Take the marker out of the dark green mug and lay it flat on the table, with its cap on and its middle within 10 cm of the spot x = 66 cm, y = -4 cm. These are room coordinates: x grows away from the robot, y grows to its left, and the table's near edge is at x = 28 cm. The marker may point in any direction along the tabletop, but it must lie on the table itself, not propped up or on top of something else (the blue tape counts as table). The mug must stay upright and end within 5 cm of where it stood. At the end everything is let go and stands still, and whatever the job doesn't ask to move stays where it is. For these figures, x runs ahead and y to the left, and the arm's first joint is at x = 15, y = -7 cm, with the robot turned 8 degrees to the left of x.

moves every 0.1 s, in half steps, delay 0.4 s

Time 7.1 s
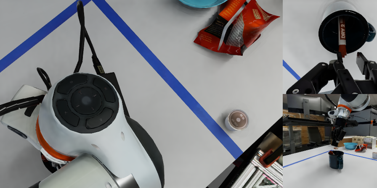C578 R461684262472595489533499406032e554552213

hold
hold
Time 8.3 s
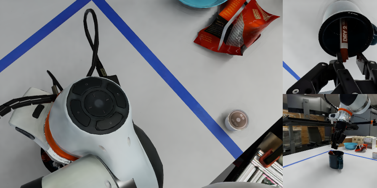C578 R461694262469594489533500406032e546552218

R488530514
R487522512
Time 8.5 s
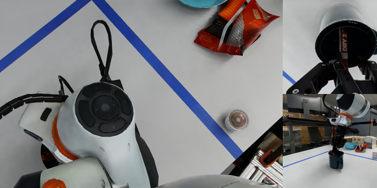C578 R462698262469595489533499406032e541552220

R489512511
R489504509
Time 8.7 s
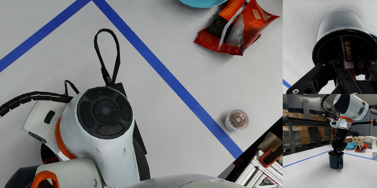C578 R463703262471595489534500406032e534553221

R489500508
R486496504
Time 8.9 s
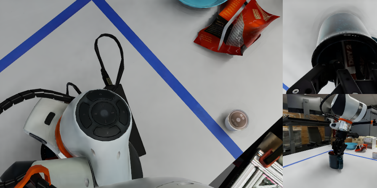C578 R463704262471595489534500406032e531553221

R486496504498498502468
R488496502498498502468
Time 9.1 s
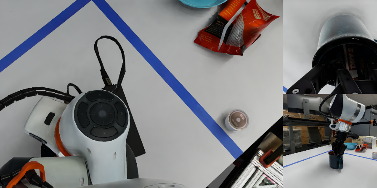C578 R463705263472596490534500406032e529553220

R490496501498498502472
R494498499498500500482
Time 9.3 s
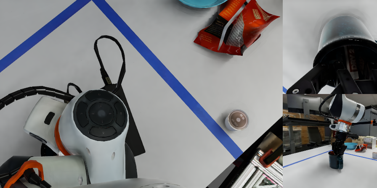C578 R463705263472596490534500406032e529554220

R496500497496500501483
R495500495496500501483
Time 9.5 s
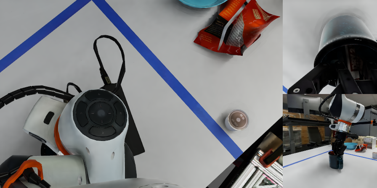C578 R462705264472595491534501406018e529554220

R497500494496500501483
R497500496
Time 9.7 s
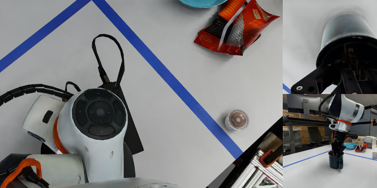C578 R462705264471595491534501406017e528554220

hold
hold
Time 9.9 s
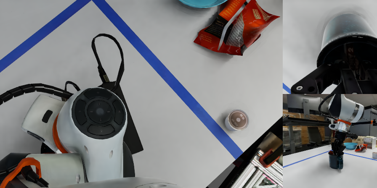C578 R461705264471595490534501406017e528554220

hold
R500486500
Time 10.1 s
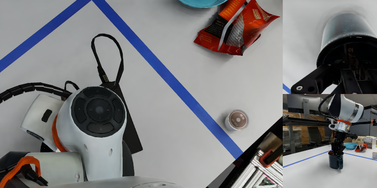C578 R461705264471595489535500406017e528554220

R500474500
R498444498
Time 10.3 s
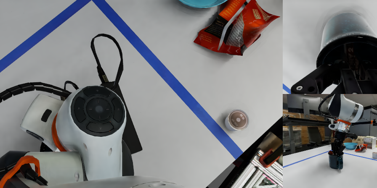C578 R461705264471595489535500406017e528554220

R495418495
R492390487499504506490
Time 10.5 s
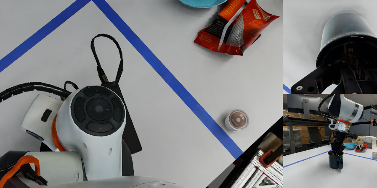C578 R461705264472595489535500406017e528554220

R490370483499506508490
R489370479499506508490
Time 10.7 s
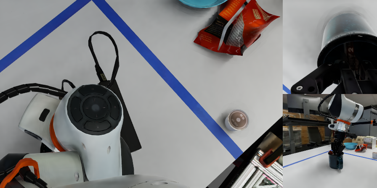C578 R461703265474596489537499407017e531553221

R491378481501506508490
R498416484503504506490
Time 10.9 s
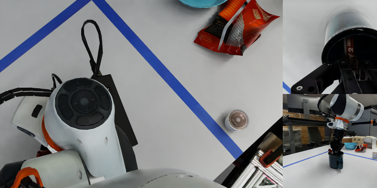C578 R460699265475596489537498407017e536553220

R503450490503504504490
R507476493
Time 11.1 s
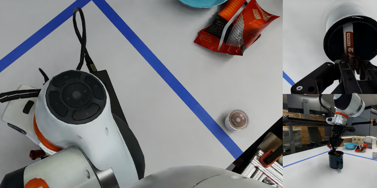C578 R458690264474596488536498407017e545552218

R509492495
R512496496
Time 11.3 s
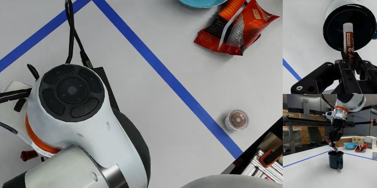C578 R457682263472595487536498407017e552552215

R510496497
R510494497
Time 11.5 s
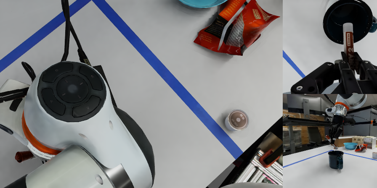C578 R457680263470595487536499407017e555553214

R505494495
R504494497
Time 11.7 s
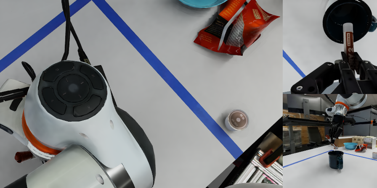C578 R457680263471595488536499407017e555553213

R502496498
hold
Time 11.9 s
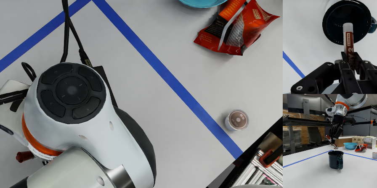C578 R458680263472595488535499406017e556553213

hold
hold
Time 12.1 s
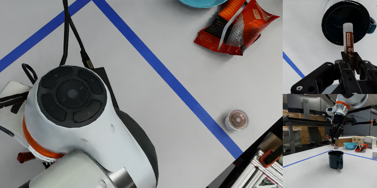C578 R458679262471595489535499406017e557553212

R496502503
R496502503
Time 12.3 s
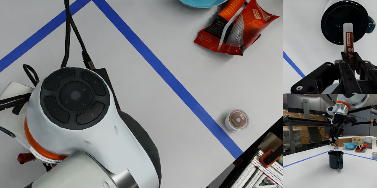C578 R458679262471595489535499406017e557553212

R496502503
R496502503
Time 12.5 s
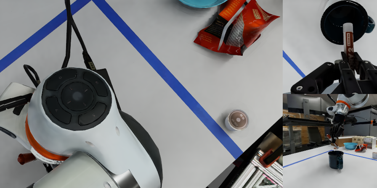C578 R458679262471595489535500406017e558553212

R496502503
R496502503
R496502503
R497502504
R497502504
R497502504
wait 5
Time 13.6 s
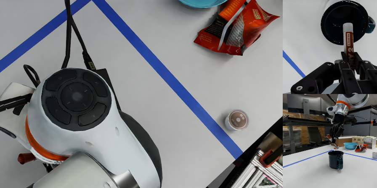C578 R458679262471595489535500406017e557553212

hold
hold
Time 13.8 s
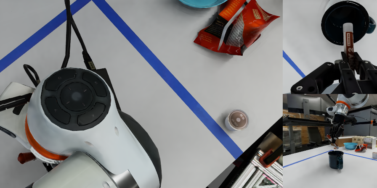C578 R458679262471595489535500406017e557553212

hold
hold
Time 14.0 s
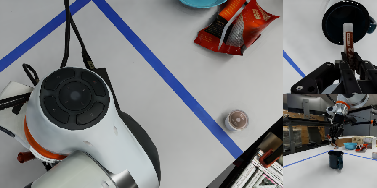C578 R458679263471595489535500406017e557553212

R491504525503500492490
R481508553508500481490
R478510559507500479490
R475516572510500468490
R474520582511500460490
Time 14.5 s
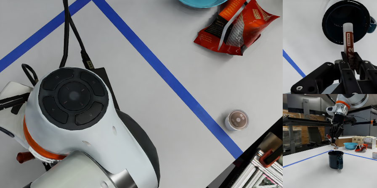C578 R458679263471595489535500406017e556553213

R480518575509502462490
R478522581511502458490
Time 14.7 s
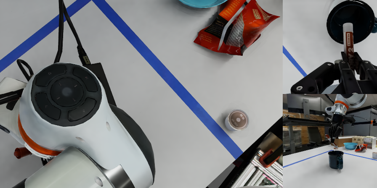C578 R455679267474596492535502406017e552552214

R479528587512502454490
R487524570509502461490
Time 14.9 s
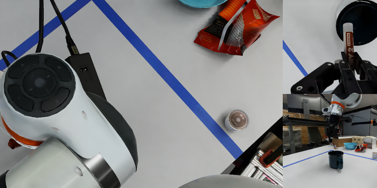C578 R453680273483598496535502407017e543552216

R483530573511504458490
R484538577514504454490
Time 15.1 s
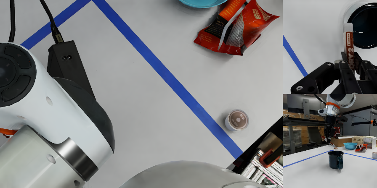C578 R450681278491600499536502407017e536552218

R483550583516504450490
R481560583517504447490
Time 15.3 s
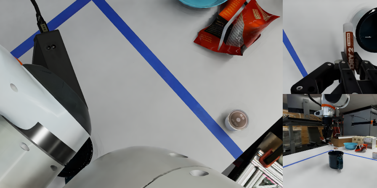C578 R449683283500600502536501407017e528554220

R484552565513504458490
R487560558513504460490
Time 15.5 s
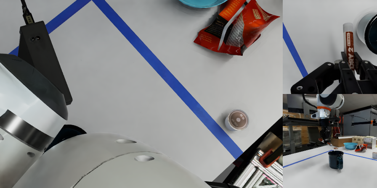C578 R447685287510599505536501407017e520556222

R491566554513504460490
R494558547513504462490
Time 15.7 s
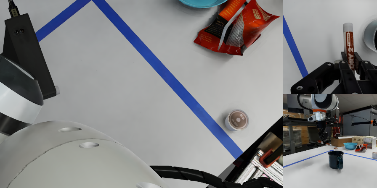C578 R446688291518598508536501407017e514558224

R495568541512504468490
R497576537511504472490
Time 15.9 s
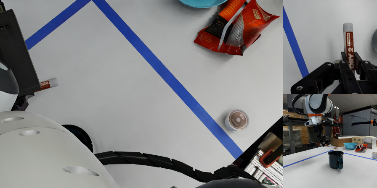C578 R444694296529595512536500407017e503564227

R500578534509504475490
R506576528506504481490
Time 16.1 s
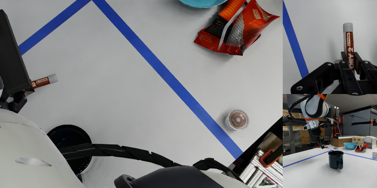C578 R443699298536592514536500407017e497569228

R505570524504504485490
R506554517503504492490
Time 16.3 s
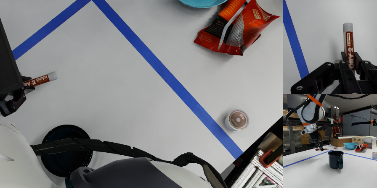C578 R442706300541590516536500407017e491574230

R506538515503504494490
R506522513
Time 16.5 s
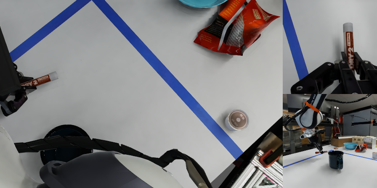C578 R442712301545588517536500407017e486578231

R506514511
R506508511
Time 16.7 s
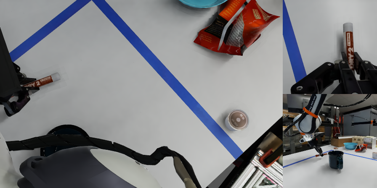C578 R442716302547587517536499407017e484581232

R507508509
R507508509502504500519
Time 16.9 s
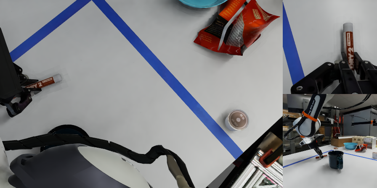C578 R442718302548586518536499407017e482583232

R509508509502504500519
R509508509500502500519
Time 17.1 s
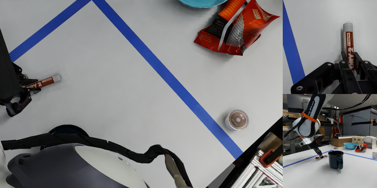C578 R442718302548586518536499407017e482584232

R509508507500502500510
R508506503
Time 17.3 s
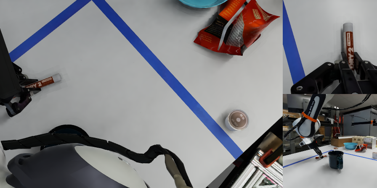C578 R442718302547586518536500407022e482584232

R508506501
R508506501
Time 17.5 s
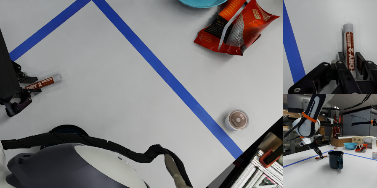C578 R442719303548586518535500406036e482584233

R508506501
R508506501
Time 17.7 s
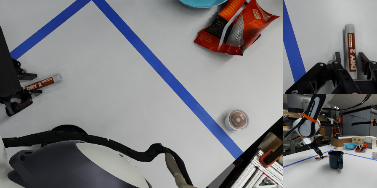C578 R442719303547586518535500406037e482584233

R508506501
R508506501
R508506501
R504492499
R502478498
R494450497
R487422494
R482392488
R482372484
R487374481
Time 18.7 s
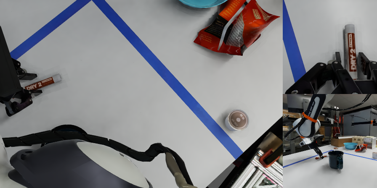C578 R441718303547586518535500406037e482584233

R493386479
R502420482
